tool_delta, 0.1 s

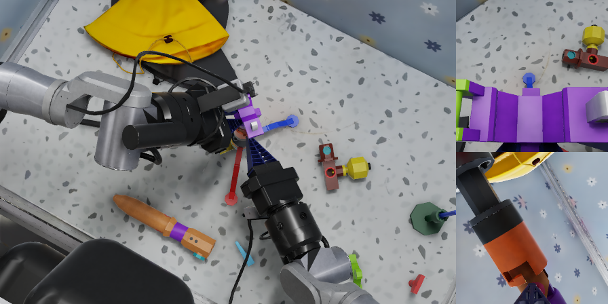R 41 1128 234, -42 22 88, -82 -50 -27, 0. L 23 1043 261, 66 71 23, 32 1 -95, 14. Camera 1317, 0 98 18, 100 0 0

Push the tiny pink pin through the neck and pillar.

R494501508500499499500 L500501500499500500486
